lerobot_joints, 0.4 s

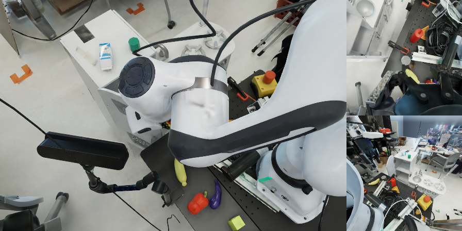R joints 31 -22 15 -160 -9 127 -67, 247 190 558, 2 -30 -95, -89 -45 12, 63. Camera 20 368 1212, 37 -24 -90, -57 -82 -2
{"j1.pos": 31.3, "j2.pos": -21.9, "j3.pos": 15.3, "j4.pos": -160.2, "j5.pos": -8.8, "j6.pos": 126.9, "j7.pos": -66.5, "grip.pos": 71}

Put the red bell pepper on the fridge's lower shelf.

{"j1.pos": 42.2, "j2.pos": -31.6, "j3.pos": 17.2, "j4.pos": -168.8, "j5.pos": -13.1, "j6.pos": 123.9, "j7.pos": -87.8, "grip.pos": 72}
